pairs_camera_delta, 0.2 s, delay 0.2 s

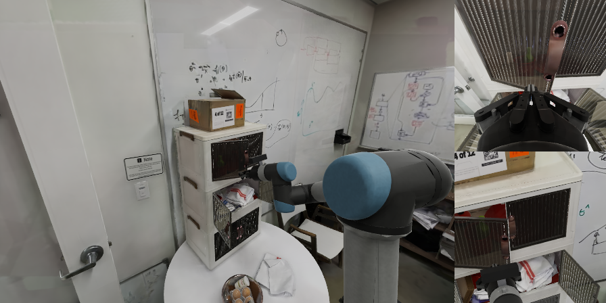R 75 116 931, -56 14 82, 80 -19 57, 1. Camera 1009, -1 -95 -31

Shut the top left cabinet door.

position x=-9 y=-11 z=+36 rotation rx=+0.0 ry=-1.9 rz=-0.6 grip=-1
